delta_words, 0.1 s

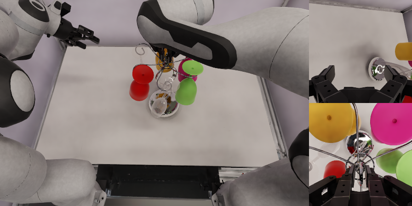R 38 570 514, 2 100 2, 93 -1 -37, 17. L -267 637 649, 61 77 19, 79 -56 -24, 85. Camera 947, 0 87 50, 100 1 0

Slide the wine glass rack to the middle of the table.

R left 16 down 10 near 2 tipnear 1 ccw 2 tipleft 1 close 17 L away 13 tipnear 6 ccw 11 tipright 7
